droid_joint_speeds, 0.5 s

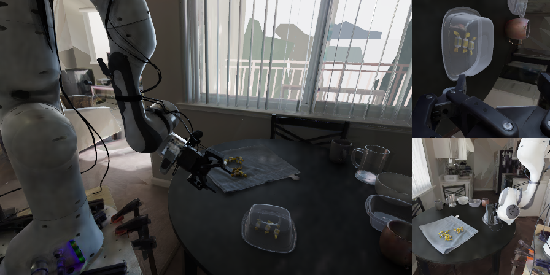R joints 10 6 0 -159 -112 126 -105, 437 -78 160, 57 -66 -49, 32 -37 87, 89. Camera 62 -544 570, 50 77 -39, 84 -54 1

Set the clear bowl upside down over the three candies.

[-0.01, 0.00, 0.01, 0.00, 0.00, 0.00, 0.00, 0.00]
